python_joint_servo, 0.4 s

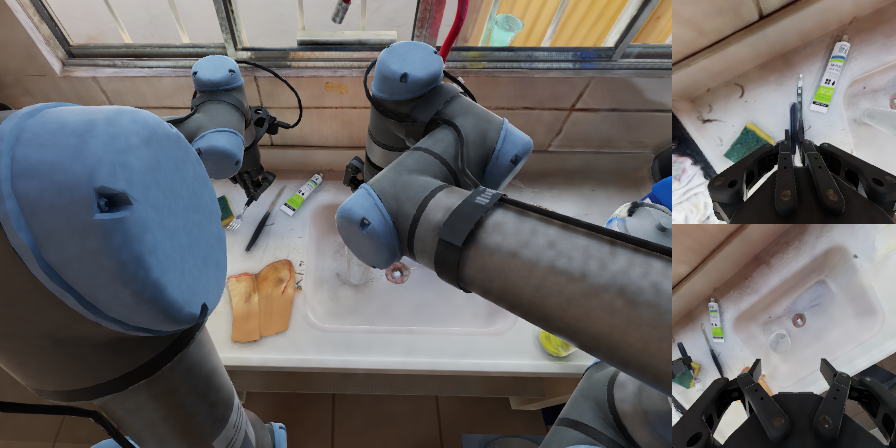R joints -45 -88 -115 -65 88 79, 420 -59 287, 4 -1 -100, -57 -82 -2, 88. L joints -83 -108 -111 -52 90 28, 546 213 177, 0 0 -100, -38 -93 0, 13. Camera 44 16 846, 53 1 -85, 2 -100 0
right.servo_j([-0.782, -1.539, -2.002, -1.143, 1.531, 1.375])
right.gripper.move(0.088)
left.servo_j([-1.447, -1.877, -1.930, -0.907, 1.573, 0.492])
left.gripper.move(0.013)

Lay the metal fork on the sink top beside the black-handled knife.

right.servo_j([-0.778, -1.736, -2.067, -0.904, 1.567, 1.437])
left.servo_j([-1.416, -1.985, -1.950, -0.778, 1.573, 0.462])
left.gripper.move(0.000)
